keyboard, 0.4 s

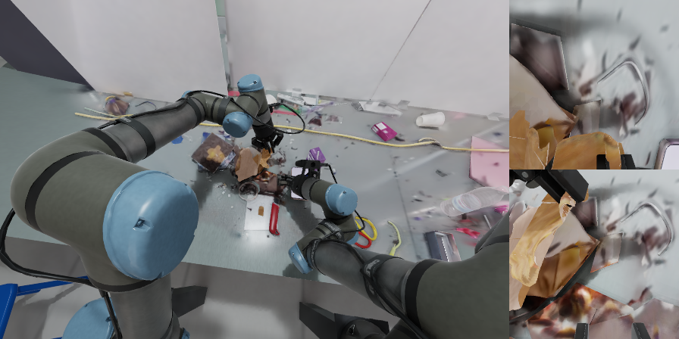R 116 691 351, -37 71 60, 93 34 16, 31. L 71 665 469, 29 95 -9, 96 -28 6, 10. Camera 764, 0 87 49, 100 0 0

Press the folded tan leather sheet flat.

R> a18 f3 w13 k1 x18 L> a10 r12 w2 k2 l11 x10
